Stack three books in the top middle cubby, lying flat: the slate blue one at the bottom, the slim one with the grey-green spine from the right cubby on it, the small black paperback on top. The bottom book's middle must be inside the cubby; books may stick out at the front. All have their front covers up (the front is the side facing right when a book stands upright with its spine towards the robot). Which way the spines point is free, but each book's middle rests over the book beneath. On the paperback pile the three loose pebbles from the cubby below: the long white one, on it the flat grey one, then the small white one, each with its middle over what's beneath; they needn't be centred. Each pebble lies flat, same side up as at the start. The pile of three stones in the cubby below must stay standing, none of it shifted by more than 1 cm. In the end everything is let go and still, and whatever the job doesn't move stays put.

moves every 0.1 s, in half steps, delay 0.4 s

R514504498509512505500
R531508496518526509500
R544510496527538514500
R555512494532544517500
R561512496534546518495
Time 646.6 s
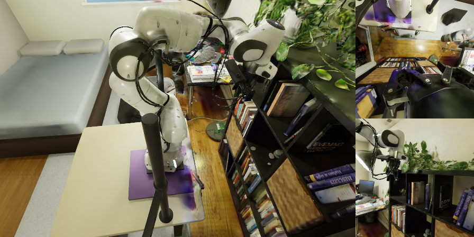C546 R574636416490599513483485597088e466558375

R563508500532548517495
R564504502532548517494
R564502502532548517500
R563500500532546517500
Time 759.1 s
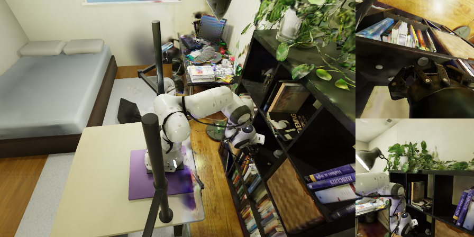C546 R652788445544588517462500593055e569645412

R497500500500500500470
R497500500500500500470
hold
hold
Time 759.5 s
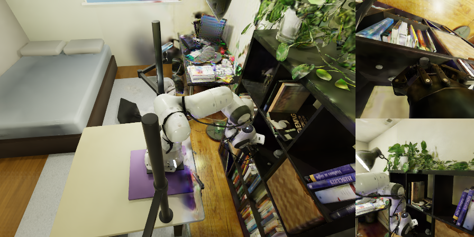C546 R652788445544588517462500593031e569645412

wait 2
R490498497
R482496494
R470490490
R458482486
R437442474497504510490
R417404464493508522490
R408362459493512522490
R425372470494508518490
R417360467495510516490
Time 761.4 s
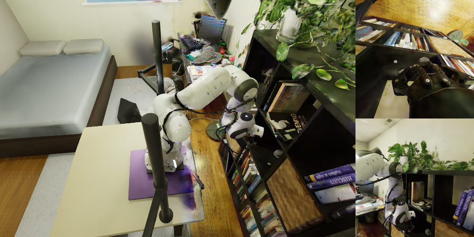C546 R635761438537592513469500595031e566610413

R440358457504500501490
R438342452504498498490
R447372464
R446364469504494498490
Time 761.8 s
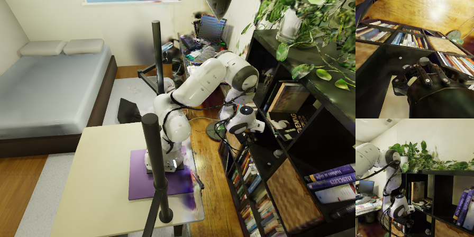C546 R629742433538592512470500596031e559592409

R448354470504494495490
R459338468503494492490
R466324466503496490490
R469364474503496492490
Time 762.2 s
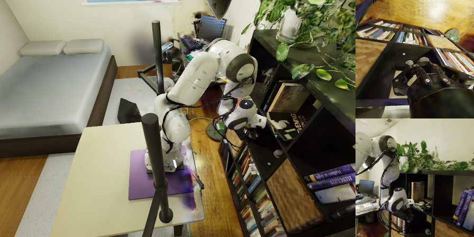C546 R625725427540591513471499596031e549577402

R486366472503496490490
R504368468503498487490
R541366466503504487490
R566364467503508487490
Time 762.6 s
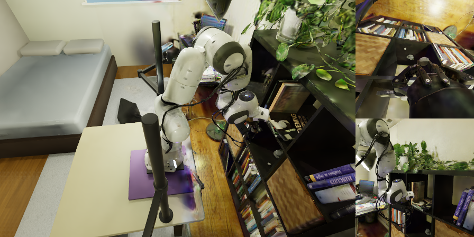C546 R623708425544589515471498596031e537566396

R579390475503508492490
R589418483502508497490
R593446488500508500490
R575466492
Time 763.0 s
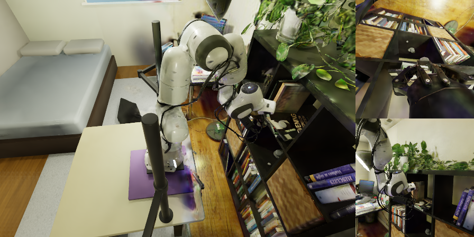C546 R627688421550585516470500595031e523558389

R571496496498504506490
R565520497497504510490
R565532497497506510490
R564530496497506510490
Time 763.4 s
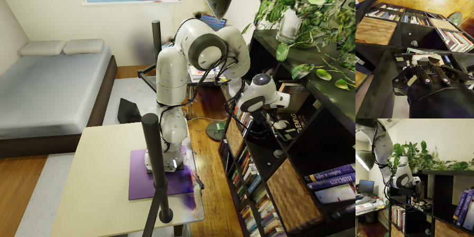C546 R637676418553584515474500597031e519556387

R556526495497506508490
R548518497498506506490
R540512498498504506490
R531506496498504503490
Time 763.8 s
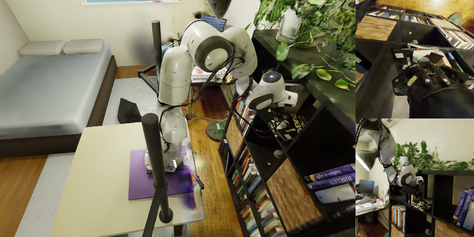C546 R644676419550586514474499597031e524558388

R526506495
R522508494
R519512495
R518512493
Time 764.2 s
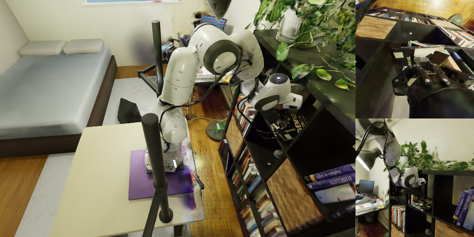C546 R651681419546588512475499597031e531562389

R518506493
R518500493
R516496492
R515494494
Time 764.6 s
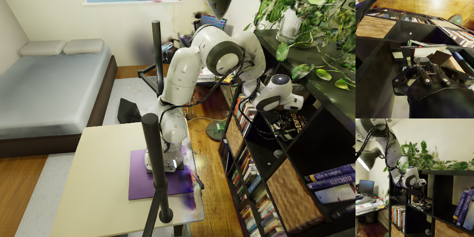C546 R652683419545588512476499597031e533563390

R513494493
R512494494
R508498496
R506500499
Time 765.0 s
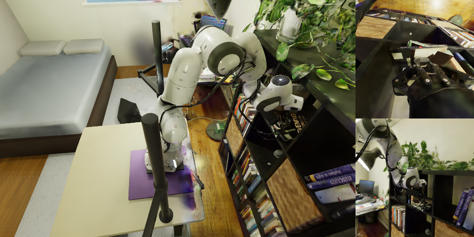C546 R653684419545589512476499597031e534563390

hold
hold
hold
hold
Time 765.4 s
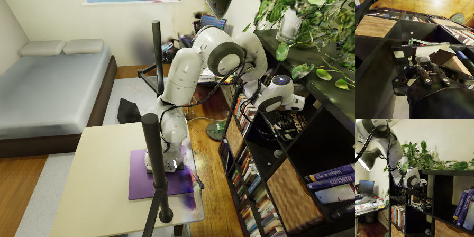C546 R654683418546588511477500597031e534564390

hold
R504500501
R509504502
R509504502
R509506502
R504508501
R503506500
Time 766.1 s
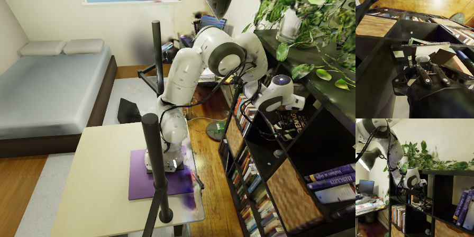C546 R655683419546588511477500597031e535564390

hold
hold
hold
R500502500499500502520
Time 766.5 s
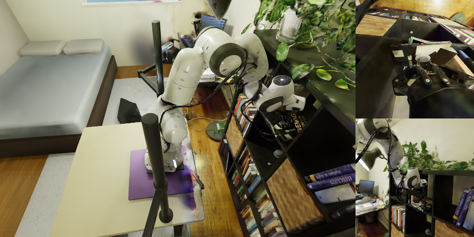C546 R656684419546588511477500597031e536564390

R500502500499500502520
R500502500499500502520
R499502502500500503512
hold
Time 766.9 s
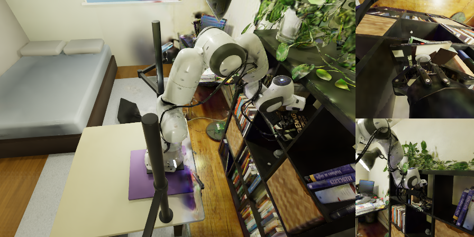C546 R656684419546588511477500597031e536564390

hold
hold
hold
hold
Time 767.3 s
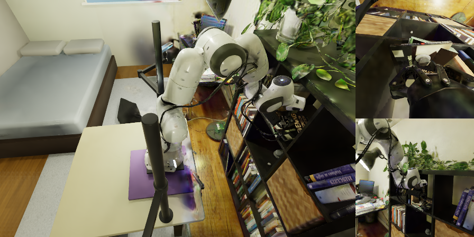C546 R656684419546588510477500597051e536565390

hold
hold
R487484497
R479470494
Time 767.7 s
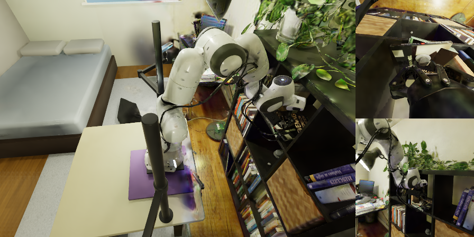C546 R656684419545589510477500597051e536565390

R451464488503502492495
R422458483508502486495
R395458480510504480500
R397466479508504483500
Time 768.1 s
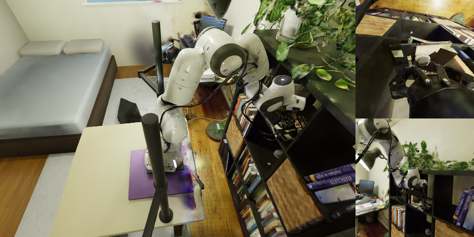C546 R656684419545589510477500597051e536564390

R394486471505502491500
R396502465
R395516460501504498500
R414514464
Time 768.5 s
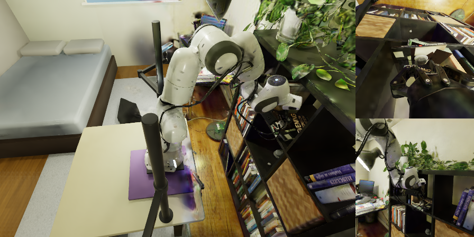C546 R650681418550585513478499597045e531562389

R421526465499504502494
R426538468498502503494
R427550467496502505495
R441540472
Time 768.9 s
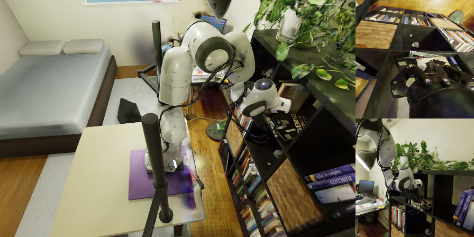C546 R638683415551585513479498598045e524558387

R453552476496500505500
R462566481497500508500
R467584480495500509500
R476572482498500506500
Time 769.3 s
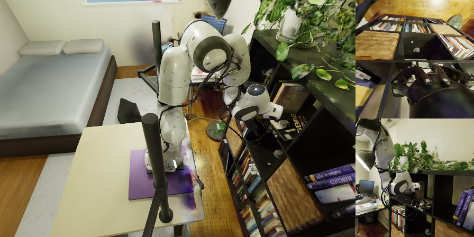C546 R630689411549586512481497598039e523558386

R485580483498502506500
R494584488498504506500
R500592493500504507500
R508576496500504503500
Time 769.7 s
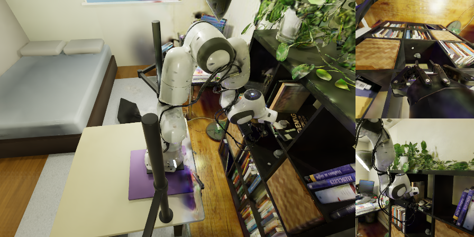C546 R623698409543590511481497598040e527560387

R515580497500508503500
R521584499503510502500
R524592498502512504500
R521576499502510501500
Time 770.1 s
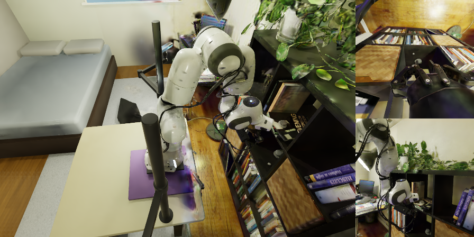C546 R620710408538592509482497598040e536564389

R526580499502510501500
R530582500501510498500
R534588501501512498500
R530574500501510498500
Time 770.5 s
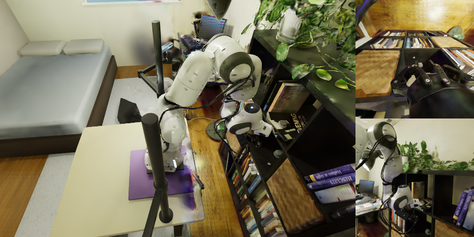C546 R622722408535593509486496599040e546572391

R534578501500510497500
R536580502500510497500
R540586503499512494500
R534570501499510494500
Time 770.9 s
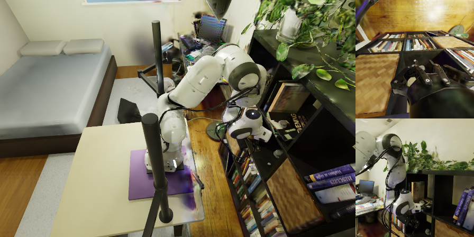C546 R625734409533594508490495599040e555581393

R539572502496508492500
R543576500493506492500
R548580499492506491500
R542566497492504491500
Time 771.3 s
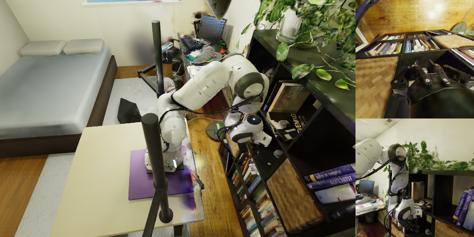C546 R629745409532594508494494600040e563591395

R548568497492502491500
R554570496491500488500
R562574495490498487500
R552562495490498487500
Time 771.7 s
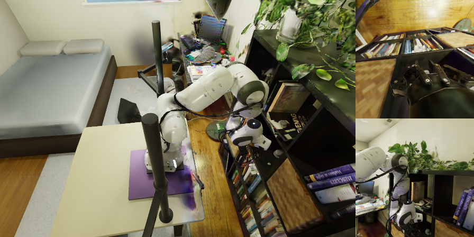C546 R634756411533594506497495600040e568602398

R561562496491496485500
R567560498491494483500
R580562498492492481500
R566550496491492483500
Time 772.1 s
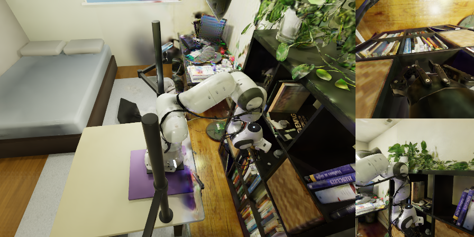C546 R639765412535594504497497600040e571612401

R570540491495492481500
R568528487496492479500
R568518484499492479500
R563514480497490480500
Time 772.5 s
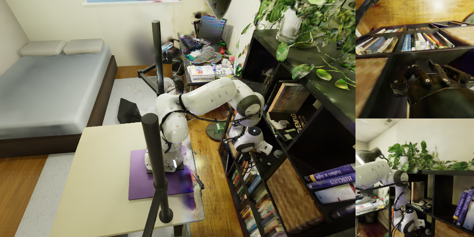C546 R648775413539592503495499600040e573625404

R555512481498490483500
R545510487499490484500
R537506491498490486500
R528504496499490489500
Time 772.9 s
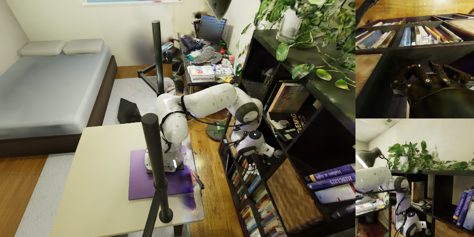C546 R657780412545589503494499600040e573635403

R523506500497490490500
R520508503496490492500
R519510505498490493500
R516510502496490495500
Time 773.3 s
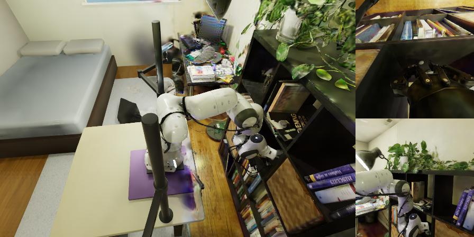C546 R662782410549587504494499600040e574640401

R512508501496490495500
R507506500495490496500
R504502501495490496500
R503502500497490498500
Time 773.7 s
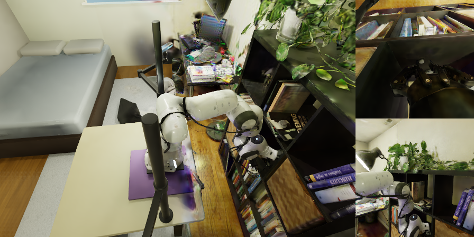C546 R665783410551586505494498600040e574643400

R503500500497490498500
R502500497497492498500
hold
hold
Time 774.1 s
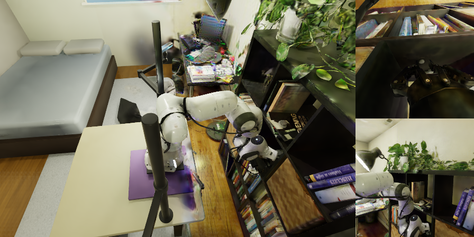C546 R666784410552585505493498600040e574645400

R499498504
R499498504
hold
hold
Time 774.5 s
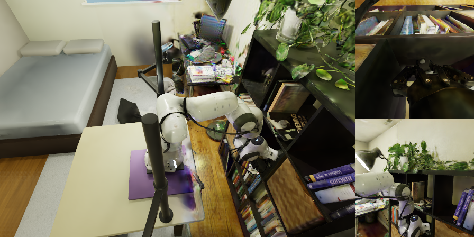C546 R666784410552585505490500599040e574645399

hold
hold
R507502500
R516504499
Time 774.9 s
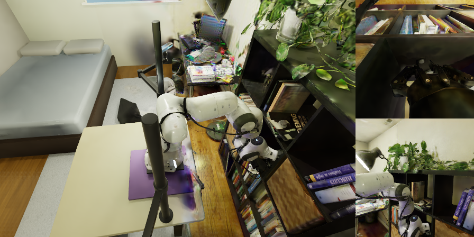C546 R666784410552585506489500599040e574645399

R523510500
R524514501
R520516500
R517518501
R516518499
R514516498
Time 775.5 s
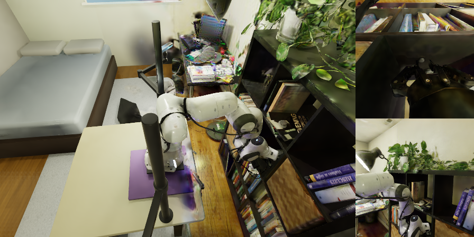C546 R668783411553585506489500599040e574646399

R513516500
R511516499
R508514499
R506514499
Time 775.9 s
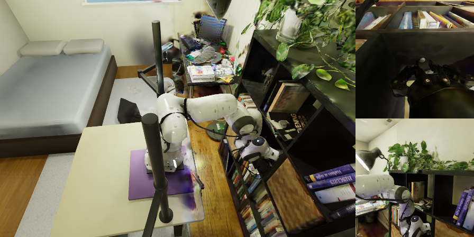C546 R670785411553584506489500599040e573649399

R504510501
R503508500
R503506500
R503504500
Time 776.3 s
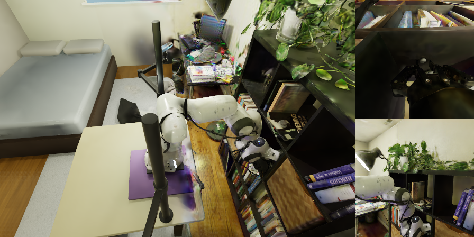C546 R671787411553584506489500599040e573651398

R503504500
R503504500
hold
hold
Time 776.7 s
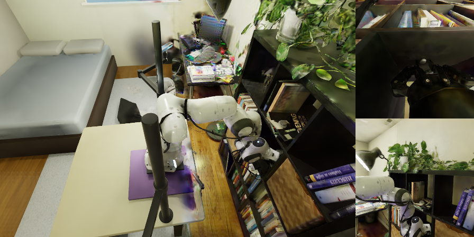C546 R672787411553584506489500599040e573652398

hold
hold
hold
hold
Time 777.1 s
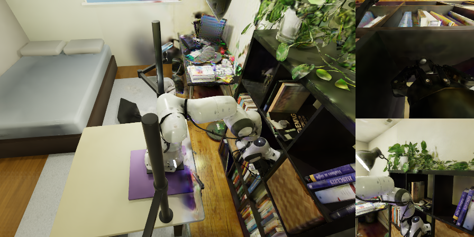C546 R672788411552585506489500599040e573652398

hold
R501498498500500500461
R498498499500500500461
R498498499500502500463
R498498499500502500479
